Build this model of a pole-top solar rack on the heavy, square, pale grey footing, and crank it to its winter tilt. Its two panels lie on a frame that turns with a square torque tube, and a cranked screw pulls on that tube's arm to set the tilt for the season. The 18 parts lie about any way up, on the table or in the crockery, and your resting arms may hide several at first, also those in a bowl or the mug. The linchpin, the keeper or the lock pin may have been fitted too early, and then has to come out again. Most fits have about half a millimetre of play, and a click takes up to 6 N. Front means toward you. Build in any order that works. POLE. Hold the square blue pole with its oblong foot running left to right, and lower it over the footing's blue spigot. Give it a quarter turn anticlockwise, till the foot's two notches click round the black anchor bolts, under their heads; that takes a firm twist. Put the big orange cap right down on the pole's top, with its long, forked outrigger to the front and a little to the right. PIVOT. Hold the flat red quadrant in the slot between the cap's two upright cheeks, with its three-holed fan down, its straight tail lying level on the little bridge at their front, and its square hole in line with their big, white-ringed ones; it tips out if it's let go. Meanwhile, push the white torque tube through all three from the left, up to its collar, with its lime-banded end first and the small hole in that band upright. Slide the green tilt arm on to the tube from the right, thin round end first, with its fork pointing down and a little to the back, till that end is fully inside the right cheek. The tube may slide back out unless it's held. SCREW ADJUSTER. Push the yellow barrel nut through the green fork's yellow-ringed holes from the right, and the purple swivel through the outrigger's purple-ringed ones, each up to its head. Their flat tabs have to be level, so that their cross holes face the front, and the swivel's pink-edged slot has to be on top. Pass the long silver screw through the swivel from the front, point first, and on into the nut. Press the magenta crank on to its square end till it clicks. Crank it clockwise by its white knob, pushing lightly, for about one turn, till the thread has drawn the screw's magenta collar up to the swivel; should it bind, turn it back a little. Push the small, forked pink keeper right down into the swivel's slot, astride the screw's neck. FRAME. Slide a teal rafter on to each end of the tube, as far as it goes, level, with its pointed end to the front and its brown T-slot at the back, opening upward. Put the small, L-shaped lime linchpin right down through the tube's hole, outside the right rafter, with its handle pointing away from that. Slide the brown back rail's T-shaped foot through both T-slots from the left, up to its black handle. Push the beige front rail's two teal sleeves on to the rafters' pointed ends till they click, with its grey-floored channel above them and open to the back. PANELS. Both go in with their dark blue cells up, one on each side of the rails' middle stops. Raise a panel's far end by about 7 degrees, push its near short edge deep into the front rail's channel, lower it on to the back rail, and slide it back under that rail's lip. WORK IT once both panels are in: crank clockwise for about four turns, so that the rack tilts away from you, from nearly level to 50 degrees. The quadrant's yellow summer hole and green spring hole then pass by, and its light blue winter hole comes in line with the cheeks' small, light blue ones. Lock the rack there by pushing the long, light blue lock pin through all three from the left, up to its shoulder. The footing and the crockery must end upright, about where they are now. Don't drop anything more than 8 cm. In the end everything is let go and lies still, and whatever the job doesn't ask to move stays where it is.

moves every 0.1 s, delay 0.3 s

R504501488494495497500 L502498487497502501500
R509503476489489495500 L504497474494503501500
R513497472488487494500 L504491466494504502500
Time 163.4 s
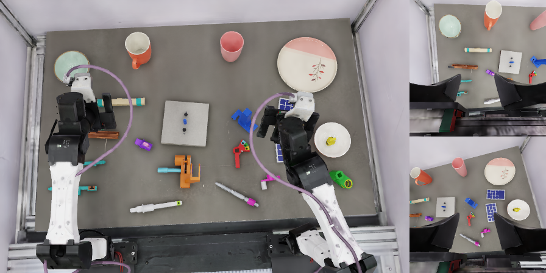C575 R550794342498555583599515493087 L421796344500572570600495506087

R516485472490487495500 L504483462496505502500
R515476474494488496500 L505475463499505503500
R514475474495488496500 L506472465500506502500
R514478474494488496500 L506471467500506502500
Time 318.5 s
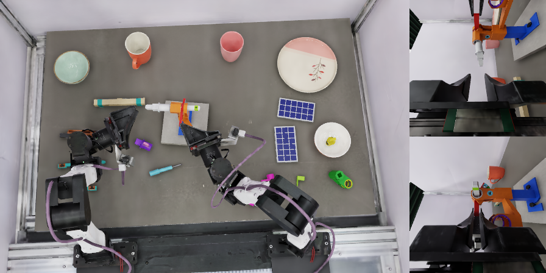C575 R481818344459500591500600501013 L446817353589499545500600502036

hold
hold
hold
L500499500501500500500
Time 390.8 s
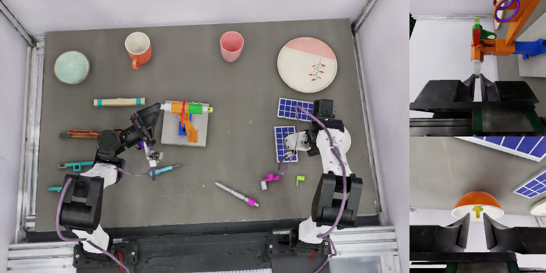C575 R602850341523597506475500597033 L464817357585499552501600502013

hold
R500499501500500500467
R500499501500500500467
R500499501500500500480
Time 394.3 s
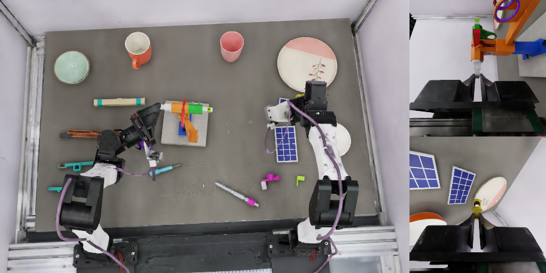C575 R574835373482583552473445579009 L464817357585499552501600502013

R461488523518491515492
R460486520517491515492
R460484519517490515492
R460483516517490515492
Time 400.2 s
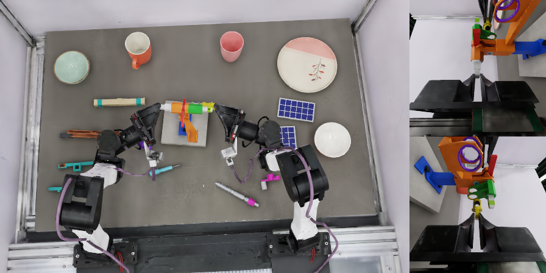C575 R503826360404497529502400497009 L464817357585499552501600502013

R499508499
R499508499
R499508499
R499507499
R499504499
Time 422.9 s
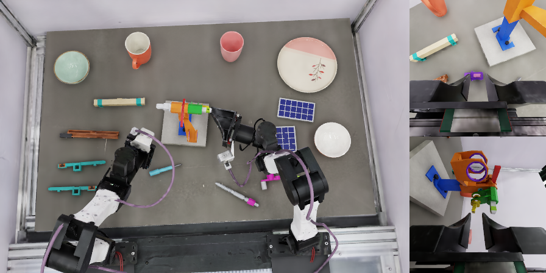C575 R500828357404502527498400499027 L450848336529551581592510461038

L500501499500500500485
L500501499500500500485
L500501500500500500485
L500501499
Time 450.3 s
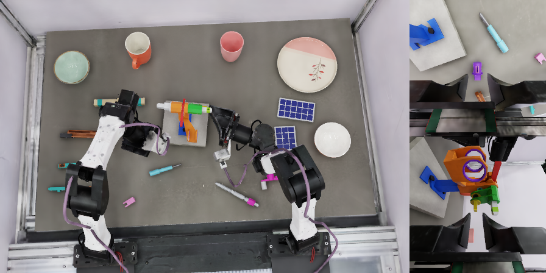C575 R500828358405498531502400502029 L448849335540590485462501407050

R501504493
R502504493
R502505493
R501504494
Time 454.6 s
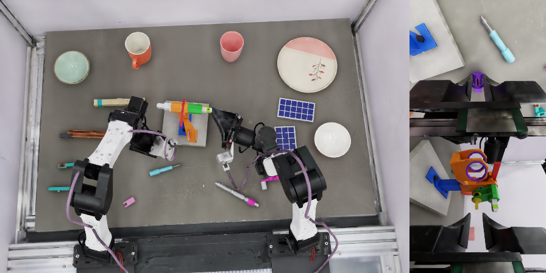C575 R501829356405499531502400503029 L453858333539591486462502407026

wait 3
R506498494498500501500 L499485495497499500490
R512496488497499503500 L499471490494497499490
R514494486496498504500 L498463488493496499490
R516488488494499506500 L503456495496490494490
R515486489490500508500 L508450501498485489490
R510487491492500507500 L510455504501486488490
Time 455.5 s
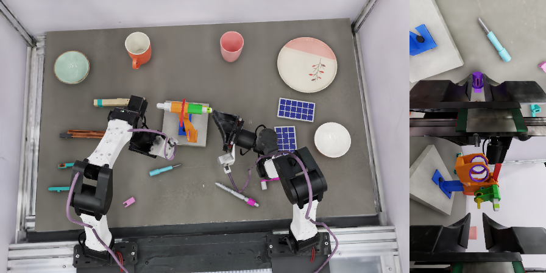C575 R504830353405500531503400508029 L452854332538591483463498407026

R507487494491500508500 L511455510503484485490
R505488497489501508500 L510458512503482484490
R505488497487501508500 L509459513502479483490
R505485498487501509500 L510457516502478482490
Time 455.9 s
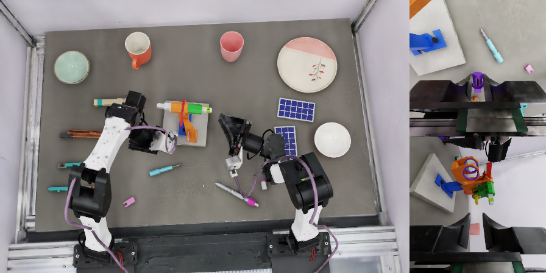C575 R508827351405497532509402516029 L454846332545588484472497404026

R504485500486501509500 L511456518504478481490
R503490501484501509500 L512455519505478480490
R503492501483501509500 L512455519505478480490
R503492502483501509500 L511457518505478480490
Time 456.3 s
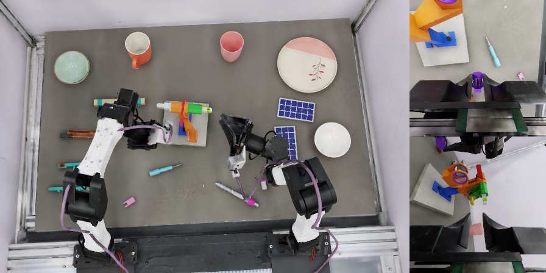C575 R508823349406494532515404525029 L455841333555583489488495401026

R502491503482502509500 L510460516503478480490
R502490503482502509500 L509463514502478480490
R501489503483502510500 L509463515502478480490
R499489502483501510500 L509462515503478480490
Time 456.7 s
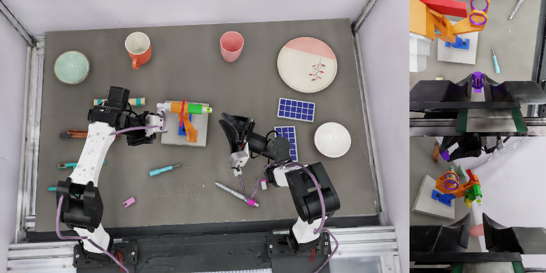C575 R508819349406490533523411539029 L457831337566575505511496401026

R498489503483501510500 L508459516504479480490
R499487503484501510500 L508458516505479480490
R499484504484501510500 L507457517505479480490
R498483504485500510500 L506458516505479481490
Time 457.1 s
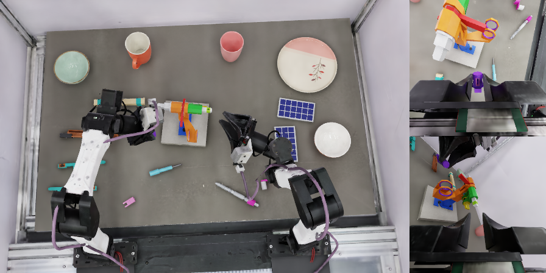C575 R509815348407487535530420551029 L459825338573566517532490406026

R497482505485500510500 L507457516505479481490
R496481505485500511500 L507457515506479481490
R495478506486500511500 L506458515506479481490
R495477505487500511500 L505458516506479482490
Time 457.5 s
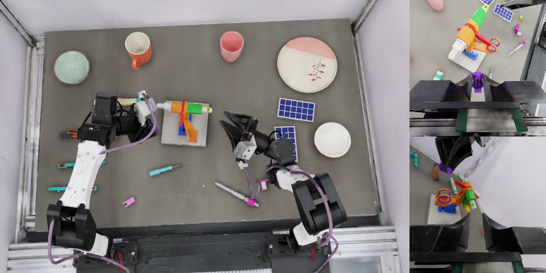C575 R509812348408485537536429561029 L461819340575558530547484413026

R494476504487499511500 L503458517507478483490
R494476504487499512500 L502459517507478484490
R494476504487499512500 L501460516507477484490
R494476504487499512500 L502458516507477484490
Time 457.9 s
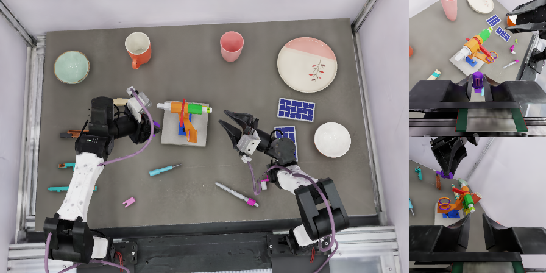C575 R509807347409482538541443571029 L462812342575547546562473426026

R494475503487498512500 L502458515507477484490
R494473503487498512500 L501458515507476484490
R494473502487498512500 L500459515507476484490
R494473502487498512500 L499459515507476484490
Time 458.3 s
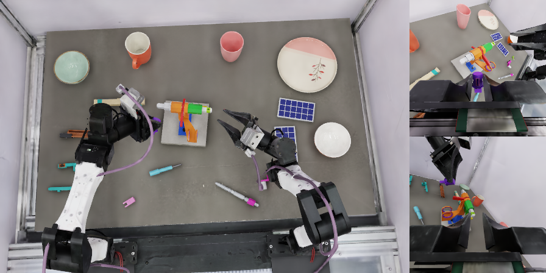C575 R508803347411478539545456578029 L463807344569540560572463441026

R494474502487498511500 L497459515508475484490
R494473503488498511500 L496459514508475484490
R495473502488497512500 L496458513508475484490
R494473502488497512500 L496456513508475484490
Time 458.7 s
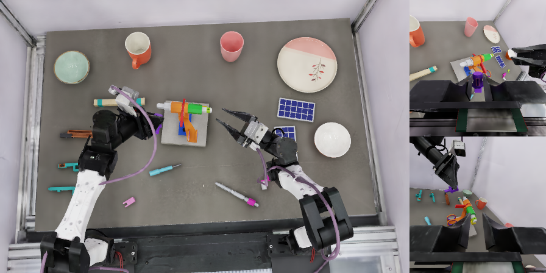C575 R507797346412475540546471584029 L465802346560535572578453458026

R494473502487497512500 L495456513508474484490
R494471501488497512500 L494456513509474483490
R494470501488497512500 L493453513509474483490
R495470501489497512500 L492450513510473483490
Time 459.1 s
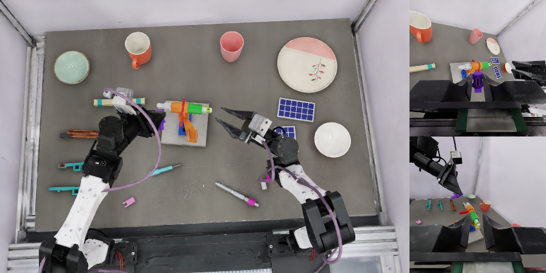C575 R506793345413472540546484588029 L466798347549533581579445474026

R494470501488497512500 L492448512510473482490
R494471501488497512500 L492444512511474482490
R494470501488496512500 L491442511511473482490
R495469501489496513500 L490444511510473482490
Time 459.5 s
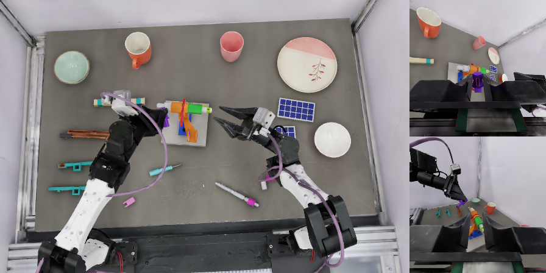C575 R505787344414469541543499590029 L467796348535532588578437492026

R495469502489496513500 L491449509508474482490
R494469501489496513500 L491455509507474482490
R493467502489496512500 L491461510505474483490
R493466502490496512500 L491465509504474483490
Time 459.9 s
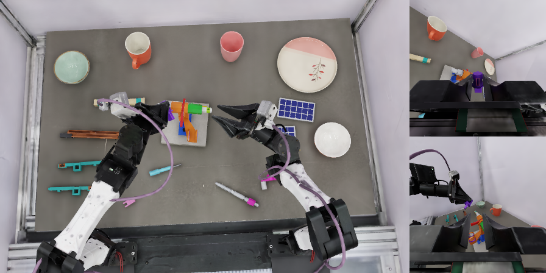C575 R504781343416465541539514591029 L469787350519526595570429505026

R492466506491496512500 L491466508504474483490
R490468510491497511500 L490466507504473483490
R484472516493498509500 L490467505503474484490
R479479522494499506500 L491469505502474485490
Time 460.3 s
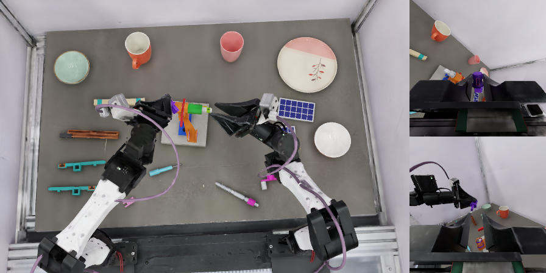C575 R503773343418461541532529590029 L470780352501525597557420520026

R476488525495500503500 L493467505502478488490
R478494524496501501500 L496465505502481490490
R484495518498502501500 L495472504503486493490
R489494513 L495474504504490494490
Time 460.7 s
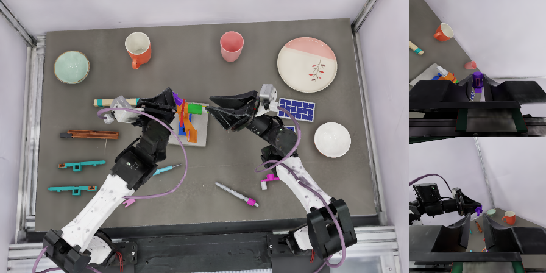C575 R498765346419457540526534590029 L472773354485527595542415531026

R491494510 L495477504505493496490
R492493509 L498473506506495496490
R492493509 L500471506507496496490
R492495509501501501500 L500473505507497496490
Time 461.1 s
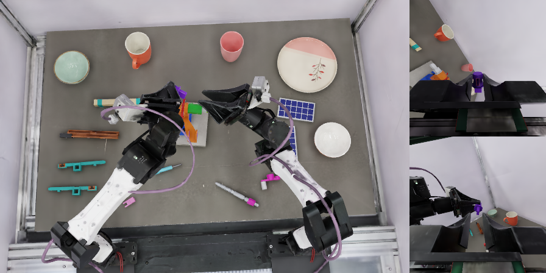C575 R495765348419458541526537589029 L473769355479529593537414535026

R493496509 L499475504507497496490
R493496509 L499476504507497496490
R493495508 L500475504507497496490
R493493507 L500475504507497496490
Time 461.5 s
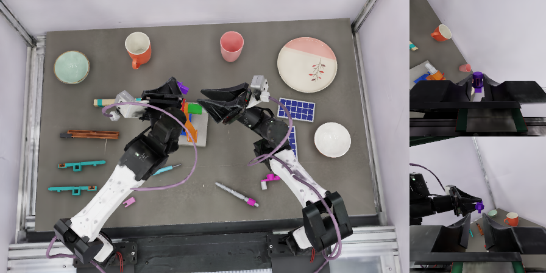C575 R494764348419457541526537589029 L475765356479528594535413534026

R493494507 L499477503507497497490
R494496507 L497480502506497497490
R494496508 L495481502506497497490
R495497508 L495481502506497497490
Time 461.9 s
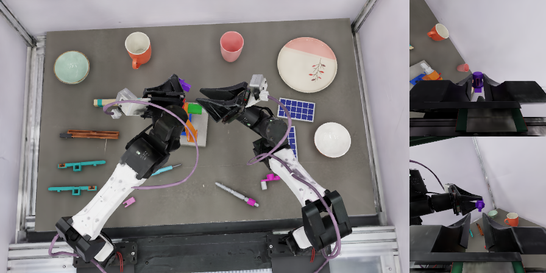C575 R494763348419457541526537589029 L476763357480527594534412533026

R495497508 L495482502506497497490
R496498507 L495482502506497497490
R497499504 L495483502506497497490
R499499502 L496484502505497498490
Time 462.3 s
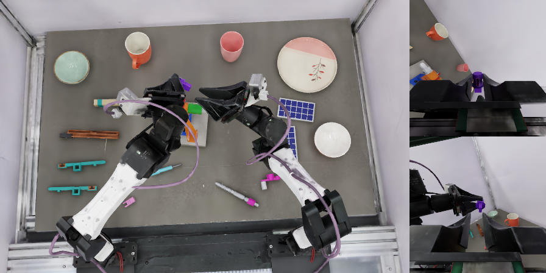C575 R493763349420457541526537589029 L476763357480527594534412533026

L497488501504498498490
L498491500
hold
hold
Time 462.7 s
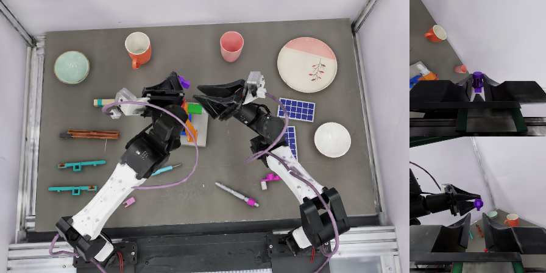C575 R492763350420457542526537589029 L475759358478523595532410530026

L500502499
L500502499
L500502499
L500502499
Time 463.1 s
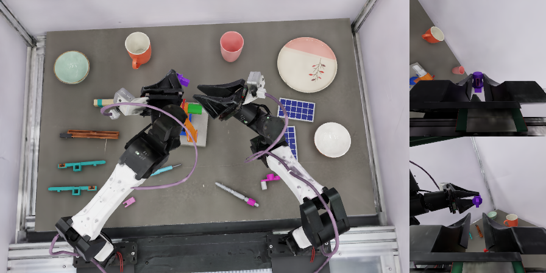C575 R492762350420457542527536589029 L475758358477522595531409529026

L500502499
L500502499
L500502499
L500502499
R498500502500498499500 L500502499
R496500505500497498500 L500502500
R493499506500496498500 L500502499
R491501506499496497500 L500502499
R490502506498497497500 L500502500
R490501507498497497500 L500502500
R489501506498498498500
R488502504498498498500
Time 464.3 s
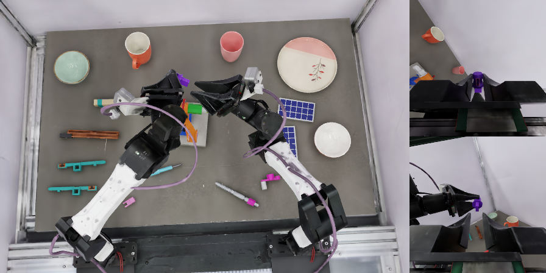C575 R490760353419456539525535590029 L475758358477522595531409529026

R489504502498498498500
R489501503
R489498504
R491499503
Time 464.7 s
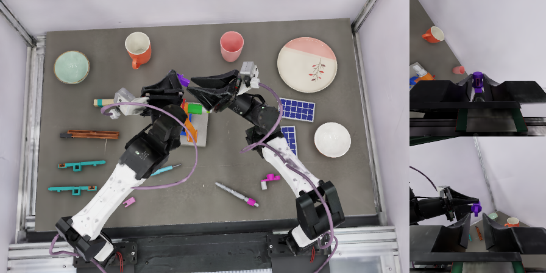C575 R487759354418457538524535591029 L475758358478522595531409529026

R494502502
R497505502
R499505502
R499504502
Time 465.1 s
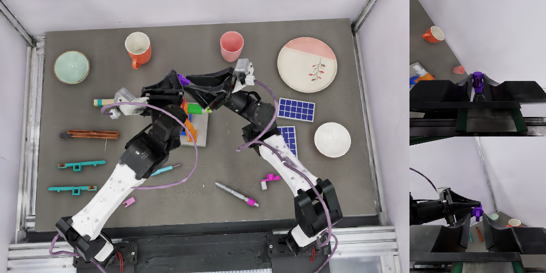C575 R484757354417457537523534591029 L475758358478523595531409529026

R499503501
R499502500
hold
hold
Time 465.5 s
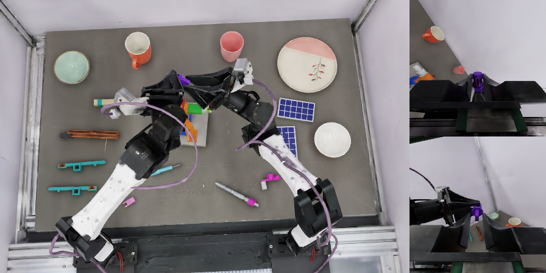C575 R484758355417459538524536590029 L475758358478523595531409529026

R500500500500500501471
R500501500500500500471
R500500500501500500482
R500500499501500500492
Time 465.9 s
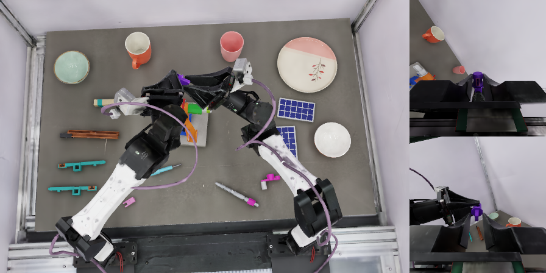C575 R484759355417459538524536590023 L475758358478523595531410529026

R500500499501500500492
R500501499500500500492
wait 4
L500500499500500500520
L500500499500500500520
L500500499500500500519
hold
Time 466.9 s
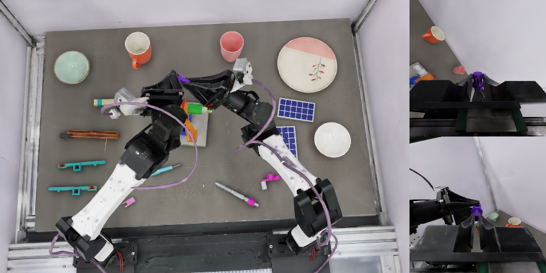C575 R484759355417459538524536590009 L475758358478523595532410529026

L501502501
L501503501
L501503501
L501503501
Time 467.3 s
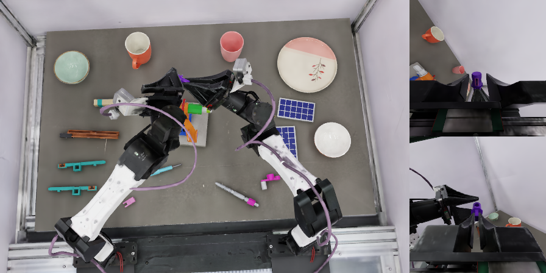C575 R484759355417459538524536590009 L475758358478522595531409528044

L501503501
R501498500 L501503501
R501498500 L501502501
L501502501
